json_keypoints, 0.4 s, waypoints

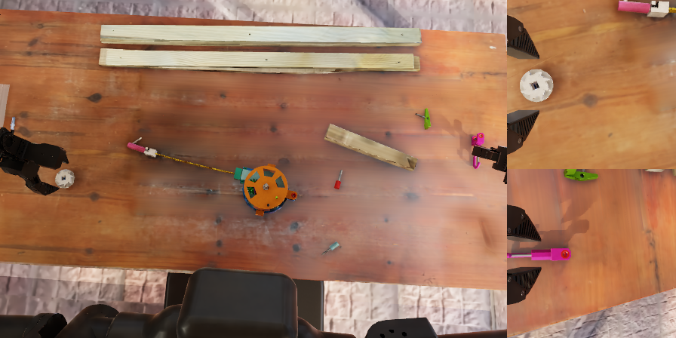R 476 -613 61, 41 -4 -91, -10 -99 0, 32. L 334 497 72, -2 -8 -100, -98 18 1, 66. Camera 141 -22 1122, 22 2 -97, 7 -100 0
{"right": {"points": [426.8, -607.9, 170.6, 478.6, -586.5, 61.3, 473.2, -638.6, 61.1]}, "left": {"points": [336.3, 507.2, 191.6, 291.5, 504.7, 72.4, 375.6, 489.3, 71.7]}}

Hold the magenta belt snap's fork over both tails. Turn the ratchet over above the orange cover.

{"right": {"points": [427.2, -608.5, 171.4, 478.8, -587.3, 62.1, 473.6, -638.8, 61.8]}, "left": {"points": [337.0, 517.3, 189.6, 292.1, 514.6, 70.2, 377.5, 499.7, 69.9]}}
